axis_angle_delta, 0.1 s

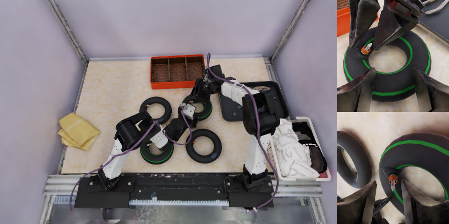R 417 -76 71, 32 57 -76, -6 -78 -62, 38. L 344 -80 62, 83 -56 -8, -56 -83 1, 56. Camera -160 10 979, 48 4 -88, 1 -100 -4

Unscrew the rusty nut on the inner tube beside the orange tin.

right position: -0.2 0.3 -1.4; rotation: 0.33 0.71 -0.63 16.6
left position: -0.5 1.0 -2.8; rotation: 0.80 0.60 0.04 4.6; gripper: 5.6
